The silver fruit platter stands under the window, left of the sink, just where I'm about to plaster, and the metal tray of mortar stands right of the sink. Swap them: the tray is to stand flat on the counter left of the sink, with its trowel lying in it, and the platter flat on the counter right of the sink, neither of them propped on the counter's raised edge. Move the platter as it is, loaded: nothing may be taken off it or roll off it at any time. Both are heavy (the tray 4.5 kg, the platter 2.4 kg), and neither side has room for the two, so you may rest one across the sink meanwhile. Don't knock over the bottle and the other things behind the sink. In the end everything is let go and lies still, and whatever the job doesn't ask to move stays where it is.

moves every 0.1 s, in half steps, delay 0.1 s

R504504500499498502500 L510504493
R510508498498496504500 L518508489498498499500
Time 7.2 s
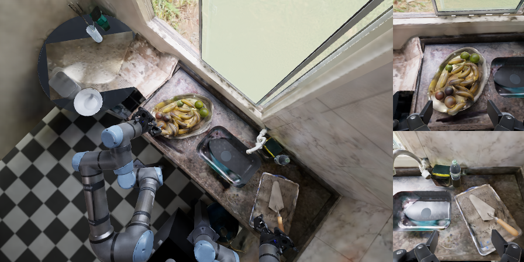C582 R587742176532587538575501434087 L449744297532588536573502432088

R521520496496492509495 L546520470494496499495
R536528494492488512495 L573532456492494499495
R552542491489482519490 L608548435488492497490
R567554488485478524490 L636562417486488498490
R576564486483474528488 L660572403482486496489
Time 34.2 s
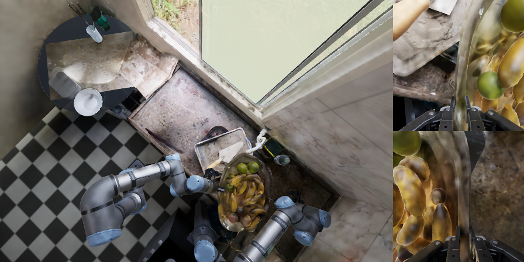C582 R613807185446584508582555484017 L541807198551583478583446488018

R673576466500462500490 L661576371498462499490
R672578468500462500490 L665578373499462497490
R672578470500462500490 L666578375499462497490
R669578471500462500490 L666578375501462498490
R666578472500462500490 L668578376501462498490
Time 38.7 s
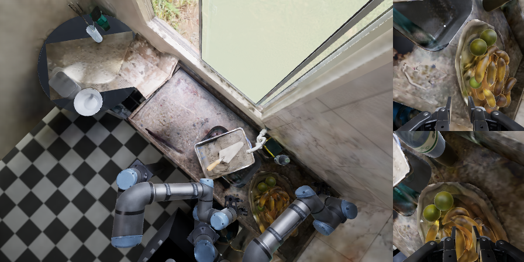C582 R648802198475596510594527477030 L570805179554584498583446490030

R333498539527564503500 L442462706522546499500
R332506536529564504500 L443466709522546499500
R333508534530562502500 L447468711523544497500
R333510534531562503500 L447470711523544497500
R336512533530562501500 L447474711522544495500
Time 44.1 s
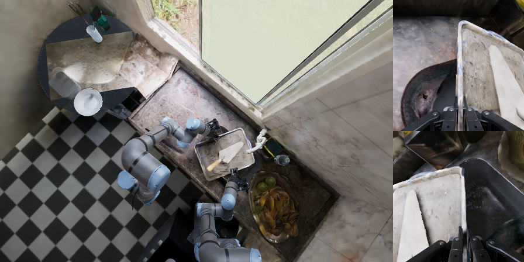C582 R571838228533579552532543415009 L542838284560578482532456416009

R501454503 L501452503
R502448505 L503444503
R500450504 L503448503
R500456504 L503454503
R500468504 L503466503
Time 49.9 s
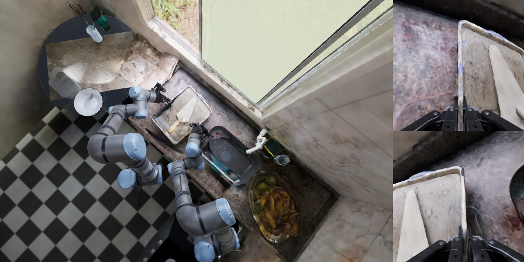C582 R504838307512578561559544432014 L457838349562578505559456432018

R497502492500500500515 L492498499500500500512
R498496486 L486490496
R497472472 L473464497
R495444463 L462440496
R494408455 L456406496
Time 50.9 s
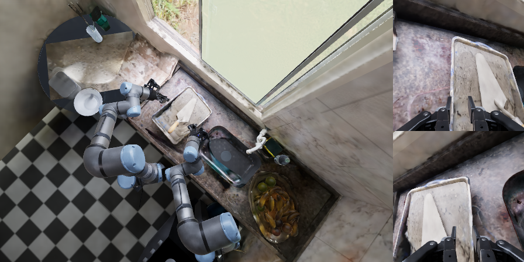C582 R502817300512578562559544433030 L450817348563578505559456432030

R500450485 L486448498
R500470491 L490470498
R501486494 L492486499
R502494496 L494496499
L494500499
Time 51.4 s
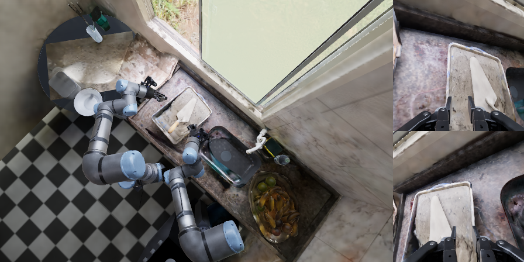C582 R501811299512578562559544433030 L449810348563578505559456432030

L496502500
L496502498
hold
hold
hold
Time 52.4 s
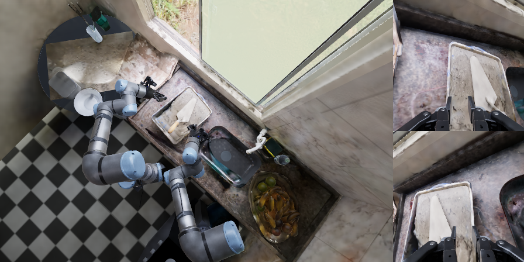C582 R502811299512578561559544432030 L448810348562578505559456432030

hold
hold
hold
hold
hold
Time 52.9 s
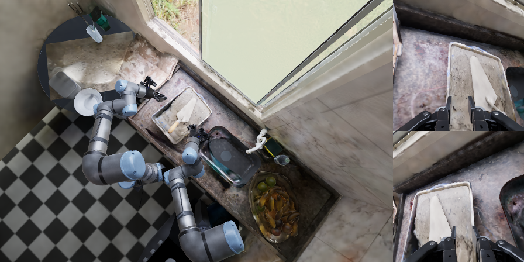C582 R502810299512578561559544433030 L448810348562578505559456432030

done
